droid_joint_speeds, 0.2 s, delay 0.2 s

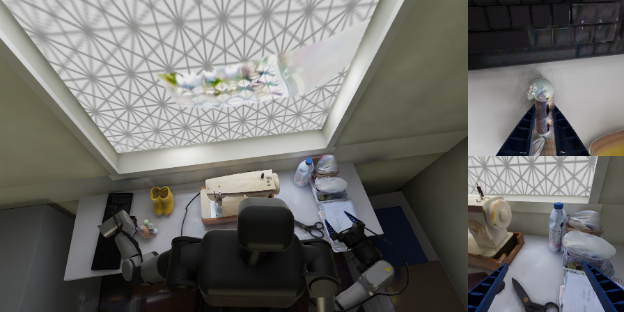R joints 23 -13 -61 -109 74 -83 15, 242 -407 260, 88 39 -28, 40 -92 -2, 101. L joints -2 43 28 -62 -135 -72 -139, 230 608 24, 16 8 -98, 99 0 16, 20. Camera -143 34 1422, 52 3 -85, 3 -100 -2

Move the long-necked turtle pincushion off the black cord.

[0.00, 0.00, 0.00, 0.00, 0.00, 0.00, 0.00, 0.00, 0.09, 0.03, 0.08, -0.26, 0.02, -0.19, -0.10, 1.00]
